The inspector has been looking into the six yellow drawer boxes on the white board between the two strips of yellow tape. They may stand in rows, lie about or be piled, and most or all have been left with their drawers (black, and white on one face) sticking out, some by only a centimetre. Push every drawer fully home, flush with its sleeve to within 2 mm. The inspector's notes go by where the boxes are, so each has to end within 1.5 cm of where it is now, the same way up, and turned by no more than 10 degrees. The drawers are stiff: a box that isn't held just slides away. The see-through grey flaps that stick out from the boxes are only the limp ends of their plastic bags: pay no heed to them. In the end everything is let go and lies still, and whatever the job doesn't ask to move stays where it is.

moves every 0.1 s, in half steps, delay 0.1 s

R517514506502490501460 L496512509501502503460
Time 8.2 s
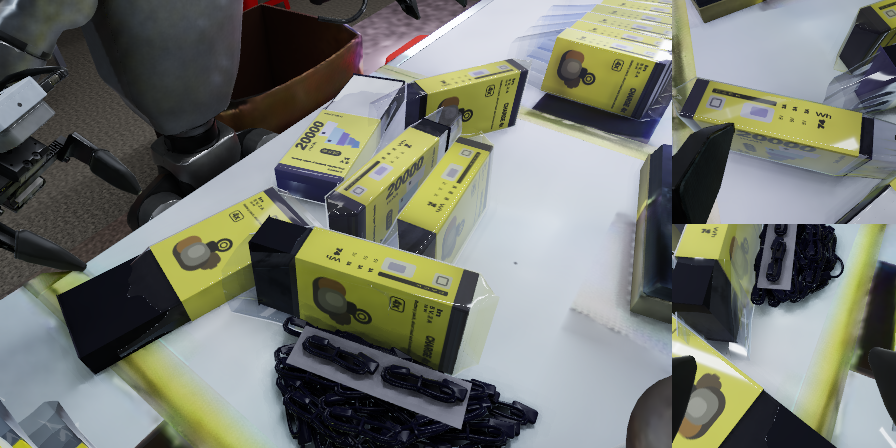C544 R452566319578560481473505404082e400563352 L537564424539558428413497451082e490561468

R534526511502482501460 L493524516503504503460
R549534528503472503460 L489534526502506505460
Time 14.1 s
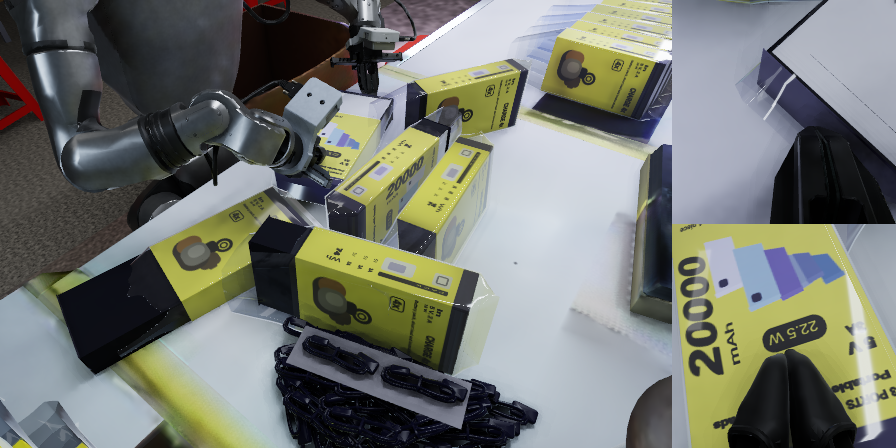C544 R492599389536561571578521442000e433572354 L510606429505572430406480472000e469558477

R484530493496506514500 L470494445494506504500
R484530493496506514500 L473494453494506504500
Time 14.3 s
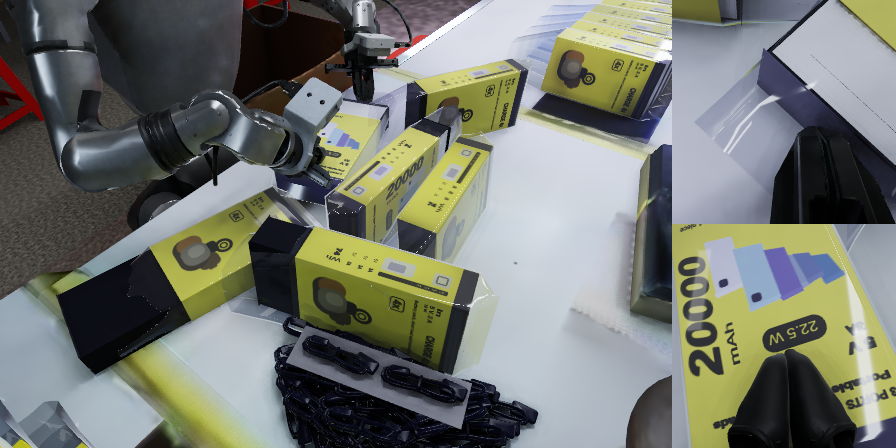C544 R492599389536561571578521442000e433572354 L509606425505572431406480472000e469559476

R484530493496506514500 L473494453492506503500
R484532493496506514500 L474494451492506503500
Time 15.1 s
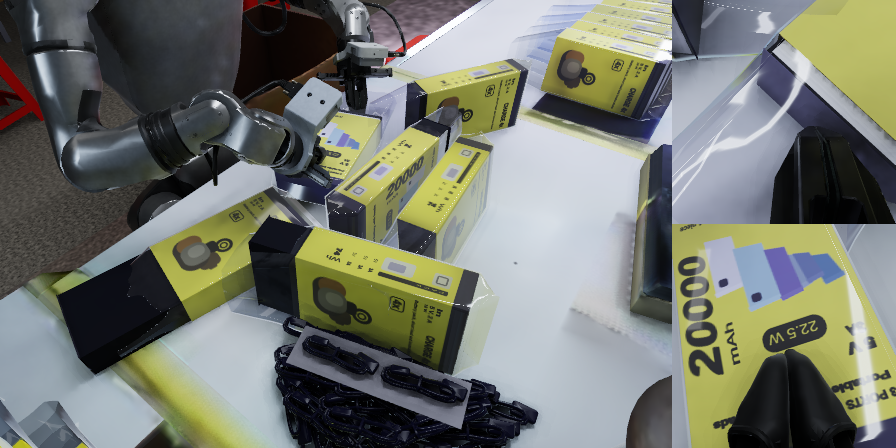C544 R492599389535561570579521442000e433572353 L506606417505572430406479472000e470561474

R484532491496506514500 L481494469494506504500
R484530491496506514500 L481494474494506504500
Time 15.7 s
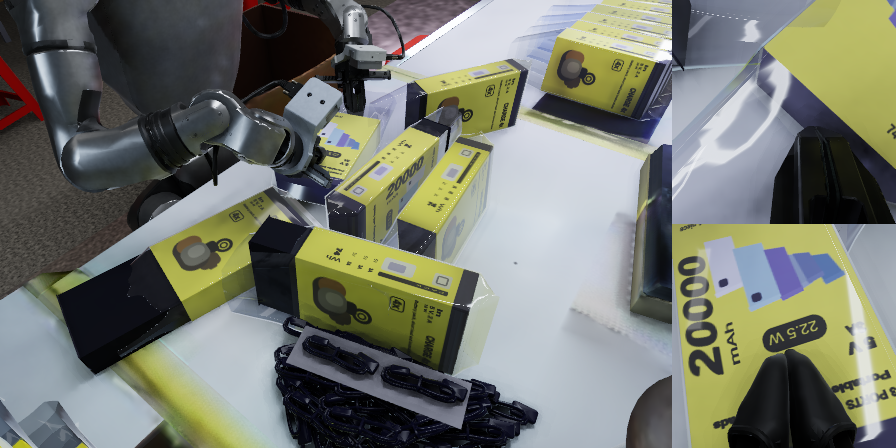C544 R492599389535561570579521442000e433572353 L505606416505572430406479473000e470562474

R484532491496506514500 L487492481493506501500
R484530491496506514500 L487492481492504503500
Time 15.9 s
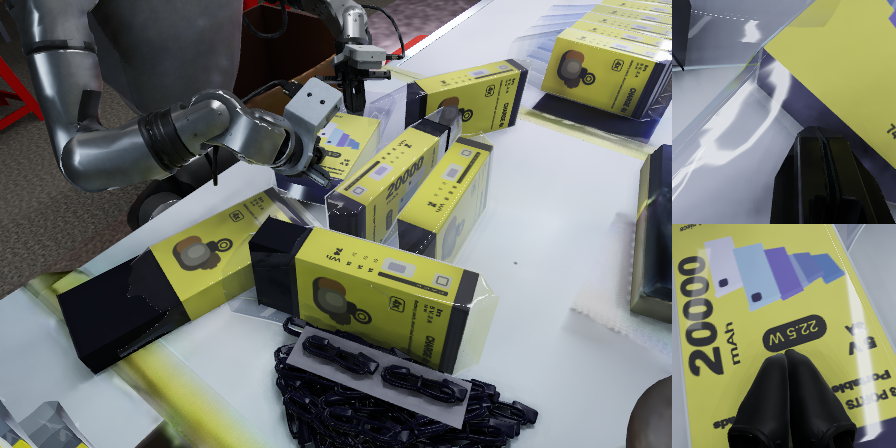C544 R492599389535562570579521442000e433572353 L505606416505572431406480472000e470562474

R484530493496506514500 L486494483492504503500
R484530493496506514500 L484494482492506503500
R495502498499504506500 L495498502497504503500
R504474502501500498500 L506502525500502500500
R504470502502500496500 L510502526
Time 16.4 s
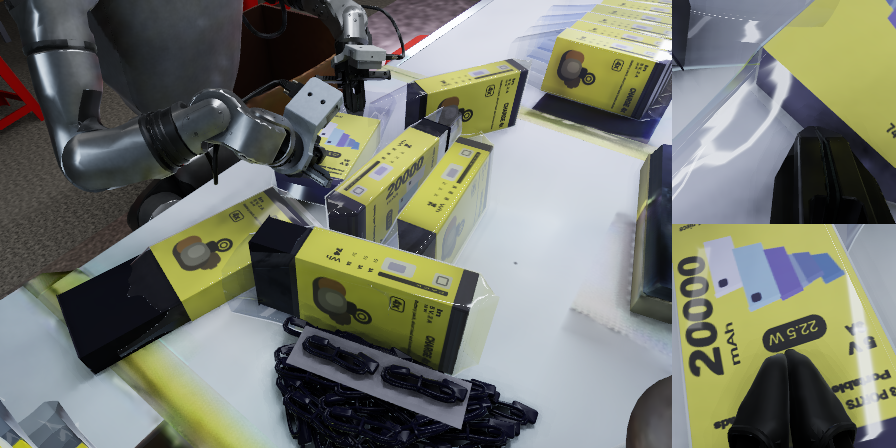C544 R492599388535563569577523441000e434572353 L505606417503571430406478474000e470561474

R518462513500506489500 L531480525
R527462523499514488500 L540456518501502498500
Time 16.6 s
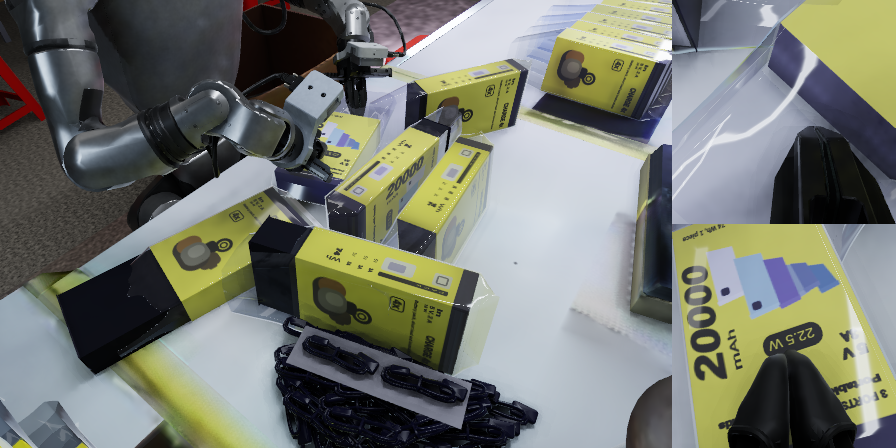C544 R493595389537562569578520441000e435572354 L507605420504572431406480473000e471560475

R530470522496516489500 L539452515
R537484521493518490500 L542448504
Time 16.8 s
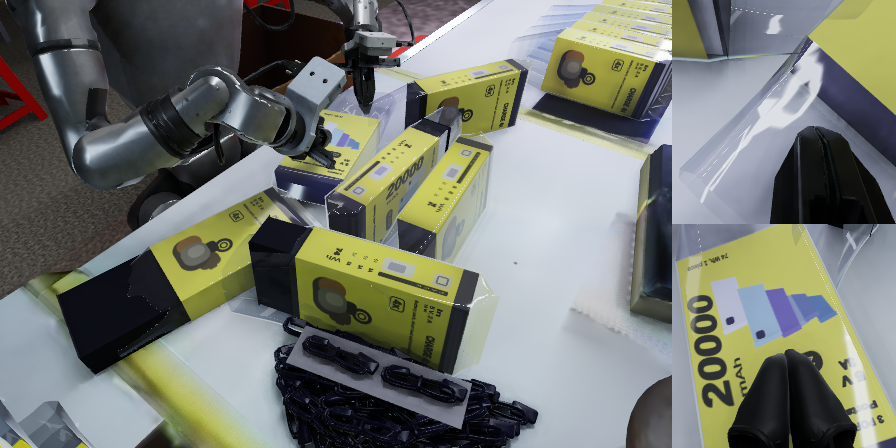C544 R496592392542560568576517437000e437572355 L511601422504573431406480473000e473558476

R545494527493518490500 L549444493498502499500
R542502530494516493500 L545450492
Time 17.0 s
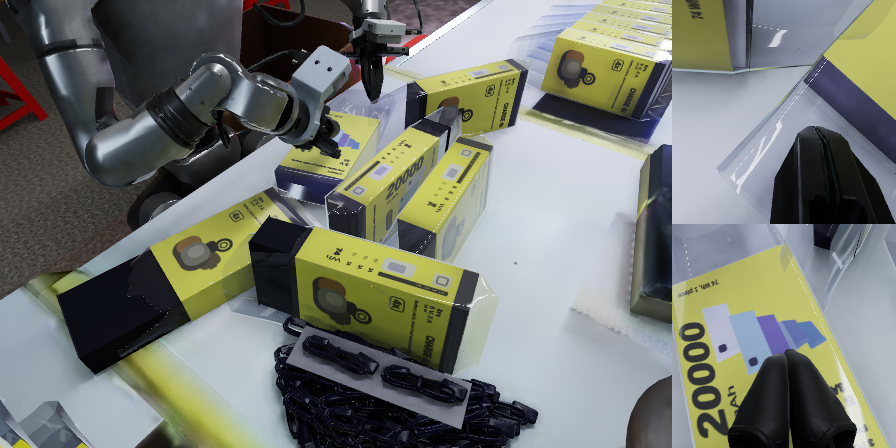C544 R500590395548559565573514433000e439573358 L515596422504572431405480475000e477557476

R543508526493518492500 L546452490501500503500
R547514528493520492500 L551452488
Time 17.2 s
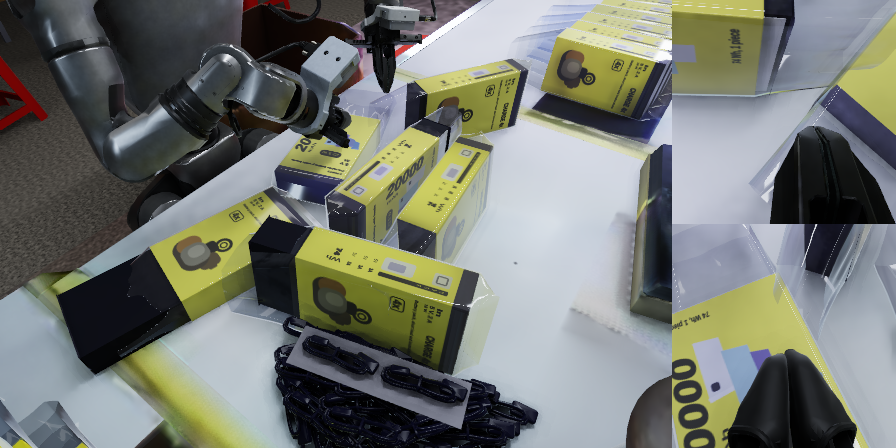C544 R504590397553559561570511429000e442574362 L519592421503573431405480475000e482556475

R543512526493516492500 L550456487
R541516525493516492500 L550462487501500503500
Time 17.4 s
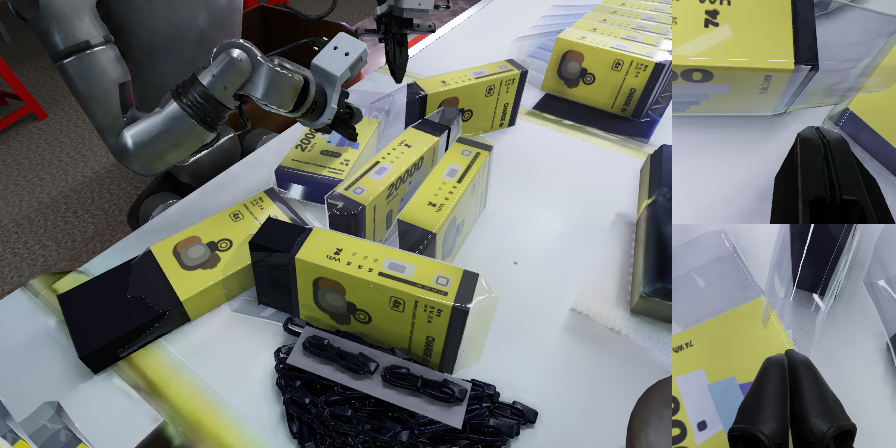C544 R508590400558558558566508426000e444575365 L524587419503573431405480475000e487554474

R541516525493516492500 L549464483
R541512527495516491500 L547468484
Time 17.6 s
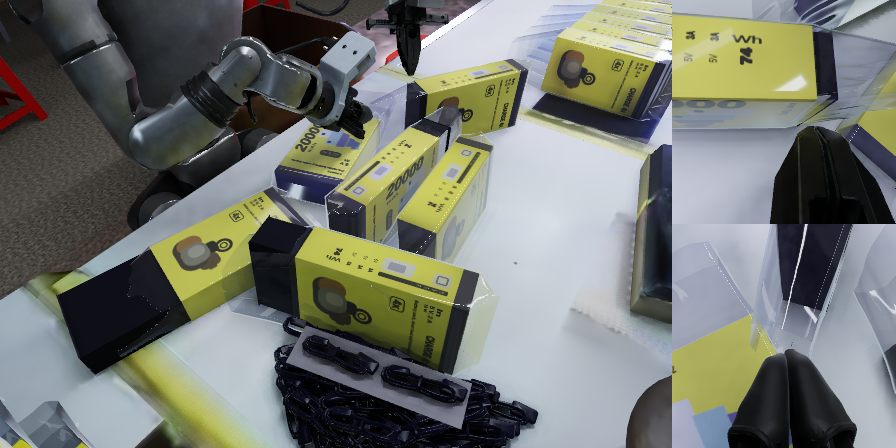C544 R512591402562557554563505422000e446575369 L529583418503573431405481476000e492552472

R528512517494510495500 L529482489
R522512514495508496500 L525496489
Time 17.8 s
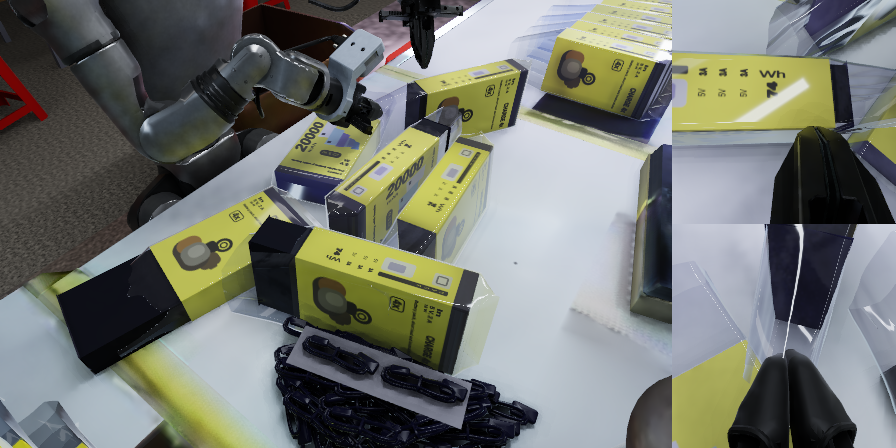C544 R515592404565556550560502420000e447575372 L533581417502573432405480476000e495551470

R522510514495508496500 L524502486501502503500
R523506517496506494500 L526502485
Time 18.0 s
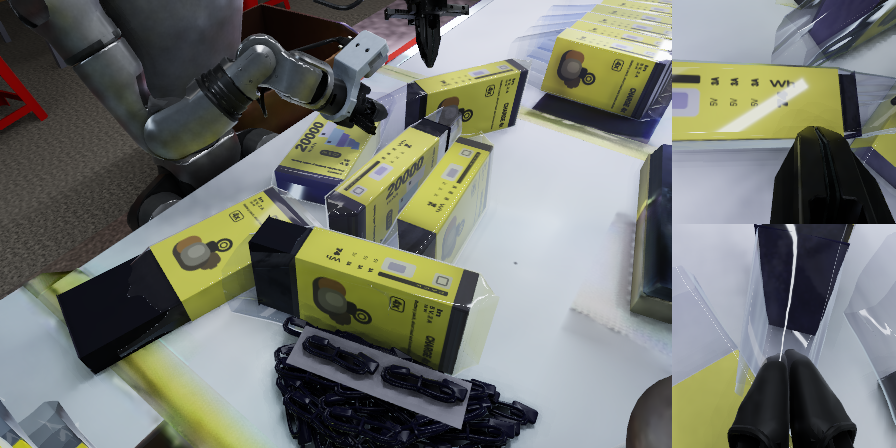C544 R518592405568556547557500418000e448575374 L535581415501572431405479476000e498550468

R518506514495506496500 L523504488
R514506513 L519506491
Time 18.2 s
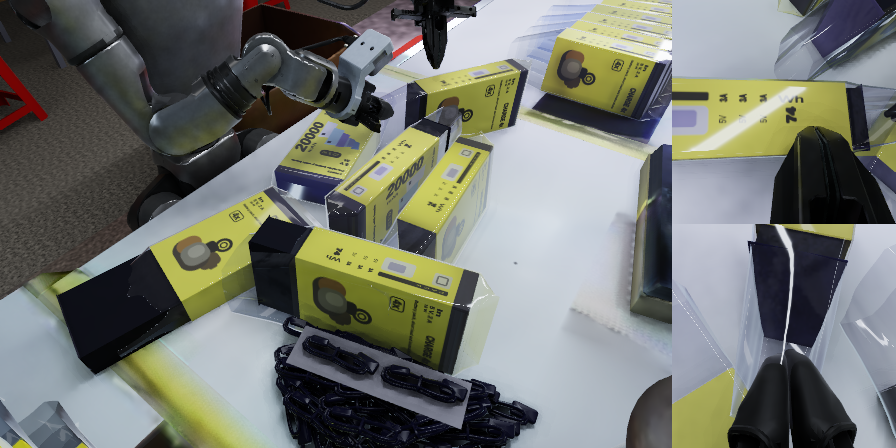C544 R519593405569556546556499417000e448575376 L536581414500572431405478477000e499550467

R509504513497502497500 L517502492
R508504510 L516500494
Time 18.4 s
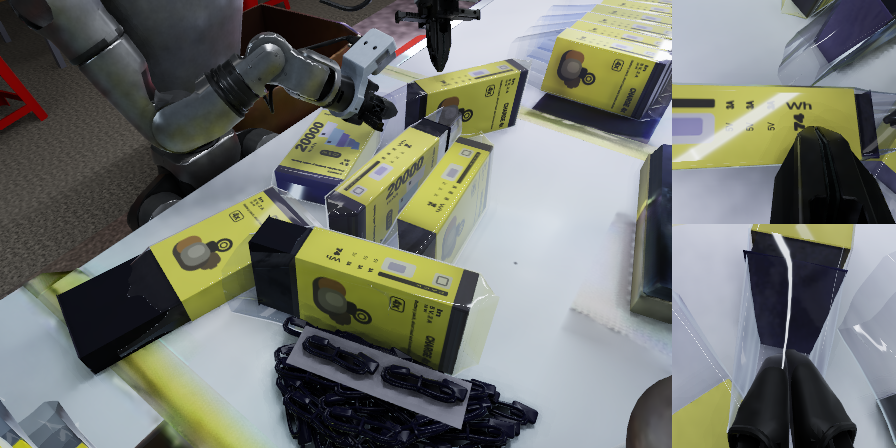C544 R520593406570556545554499416000e449575376 L537582413500573431405478477000e500550466

R509500513497502497500 L516498494
R509502513 L517498492
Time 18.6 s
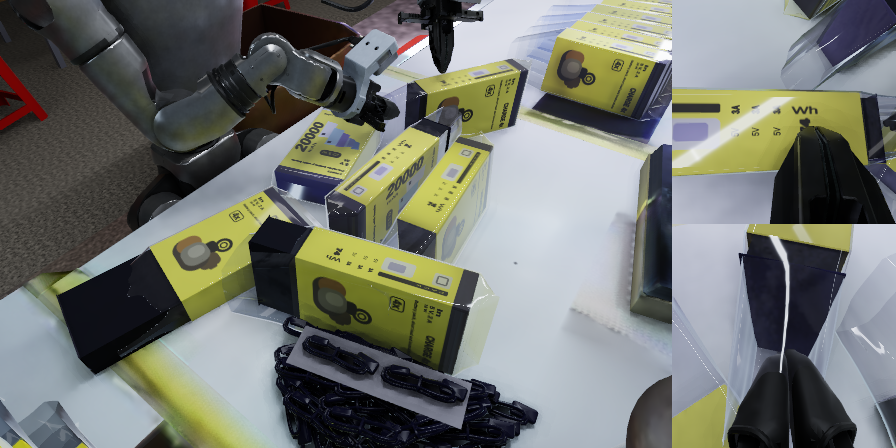C544 R521593406571555544554498416000e449575377 L538582413500573431405477476000e501550466

R509502513499502497500 L515498491
R505502509 L511498494
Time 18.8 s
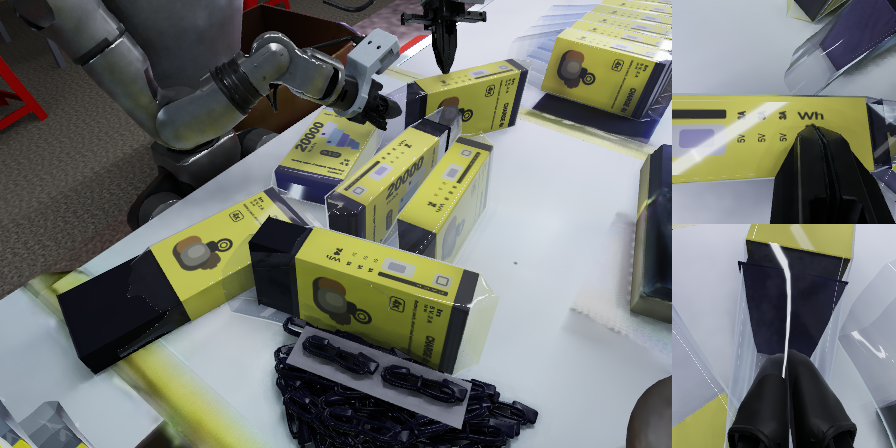C544 R522593406571555543553497415000e449574378 L539582412500573431405478476000e502550465

R503500508 L508498497
R499500506 L505496498
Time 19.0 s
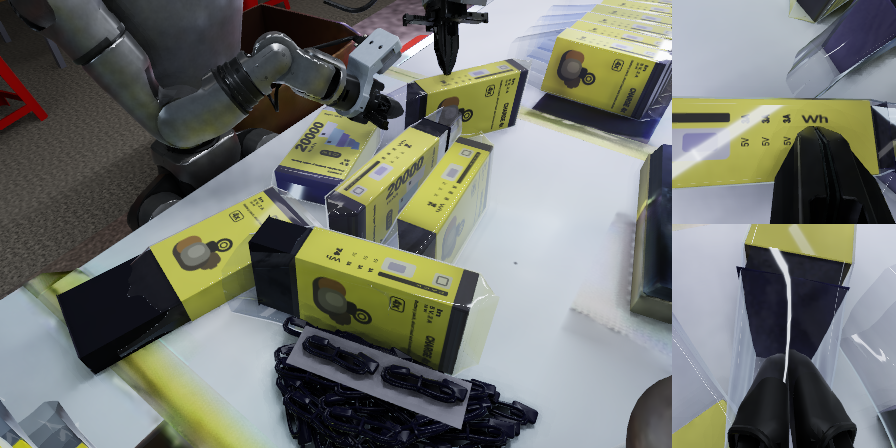C544 R523593407572555543553497415000e449574378 L539583412500573432406477476000e502550465

R499502508 L506494496
R499500508 L506494496
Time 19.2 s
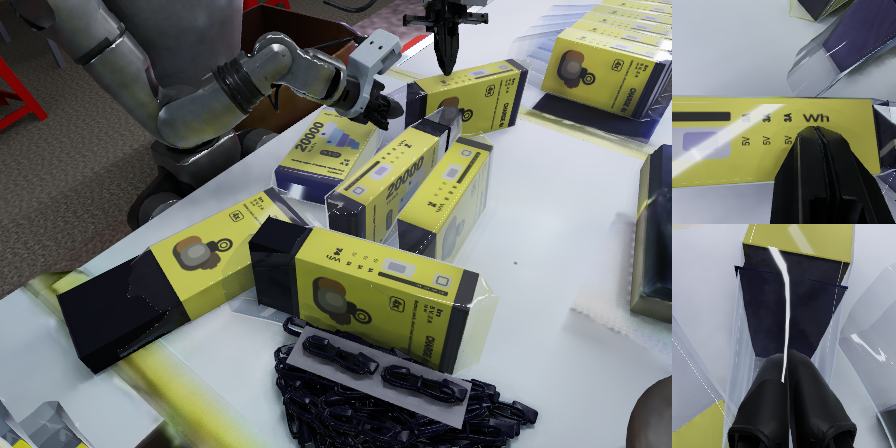C544 R523593407572555543552497415000e449574378 L539583412500573432406477476000e502550464

R499500508 L506494496
R499500508 L503496497
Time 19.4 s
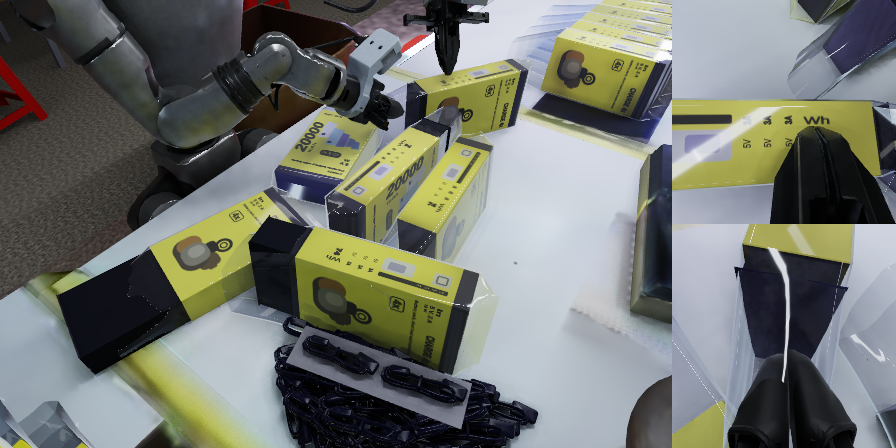C544 R523593407572555543553497415000e449574378 L540582412500573432405478477000e502550464

R498500505
hold
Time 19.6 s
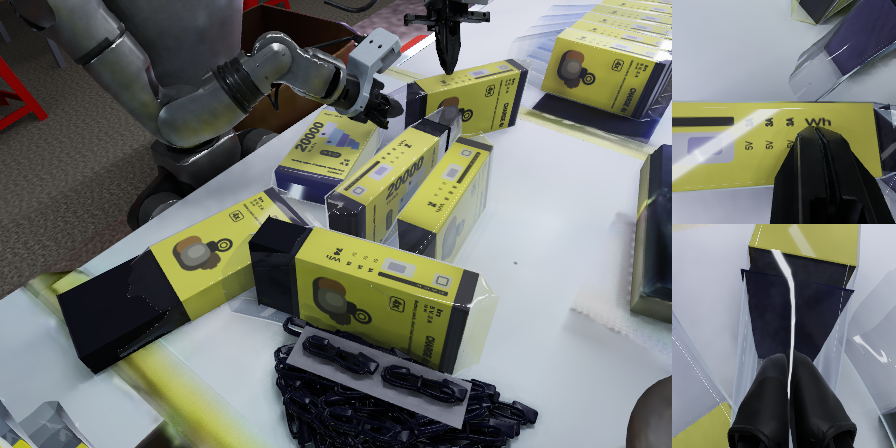C544 R523593407572555543553497415000e449574379 L540582412500573432405479477000e502550464

hold
hold
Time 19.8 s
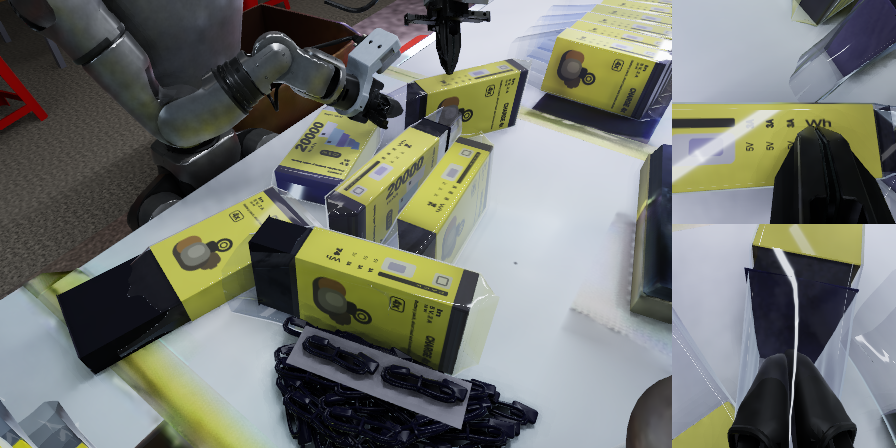C544 R522593408572555543553497415000e450574379 L540582412500573432405479477000e503550464

hold
R506494505489490495500 L504514500
R514488513478478490500 L507528499501502498500
R518492513476474489500 L497544507504500506500
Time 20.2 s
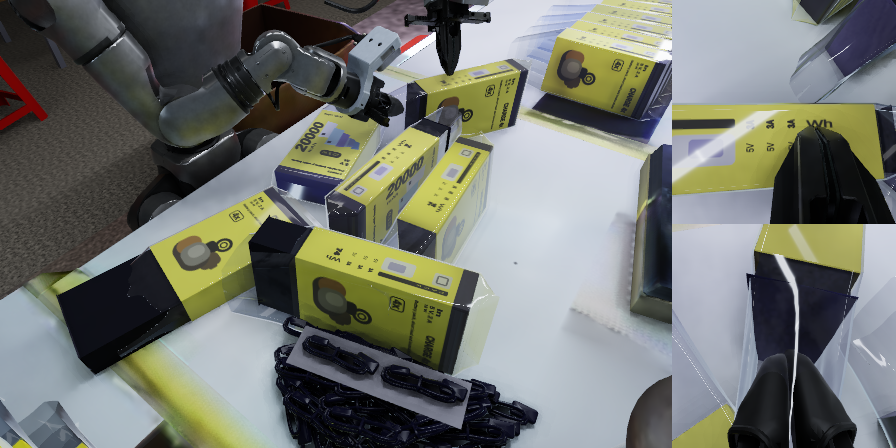C544 R524591408572555543557490419000e451573377 L541584412501573432405479477000e503550464

R514502508481480494500 L485548515508498512500
R512506503486486496500 L478550521512496516500
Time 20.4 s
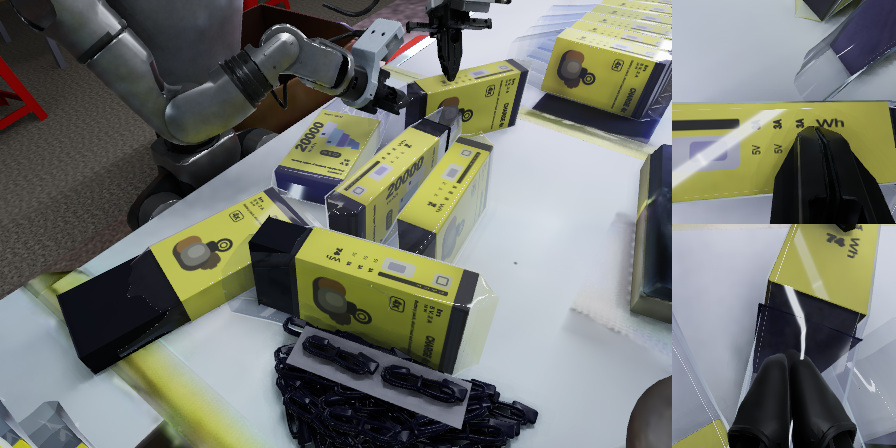C544 R525591410570556545563484424000e453572376 L541585412500573431404480479000e503551463

R510504502490490498500 L475554522513494519500
R514500502495494498500 L476552520514494517500
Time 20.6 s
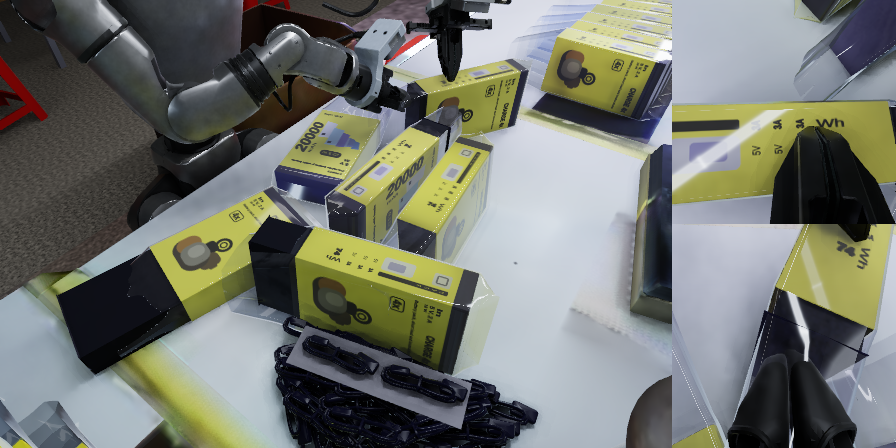C544 R526592410568557546565481427000e455571376 L541585412500573431404480479000e503551463

R521496503 L476550520512496516500
R523492504 L476550520512496516500
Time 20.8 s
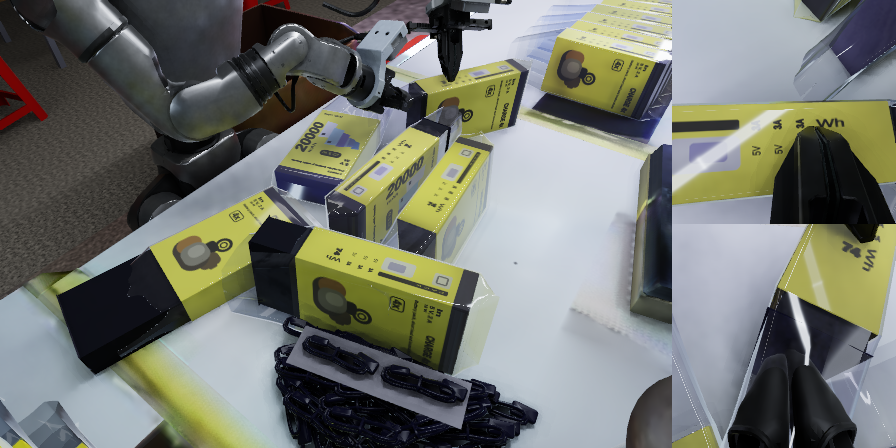C544 R527592411568557546566480428000e456570376 L541585412500573431404480479000e503551463

R521492503500502496500 L476548520512494516500
R518490504 L476548520512494518500
